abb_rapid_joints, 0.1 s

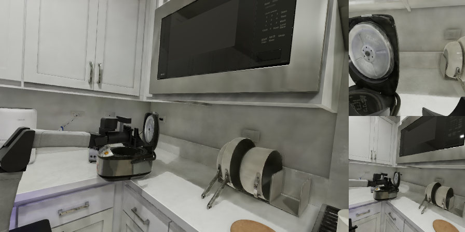R joints 8 99 92 7 3 2, 551 74 242, 99 10 0, 10 -99 -3, 53. Camera 54 -691 443, 69 72 -4, 72 -69 8
MoveAbsJ [8.3,98.9,92.2,7.0,2.5,1.9], vmax, fine, tool0;
g_MoveTo 53.4;

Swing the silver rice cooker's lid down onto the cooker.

MoveAbsJ [9.3,101.6,92.0,12.7,-6.3,0.6], vmax, fine, tool0;
g_MoveTo 53.6;
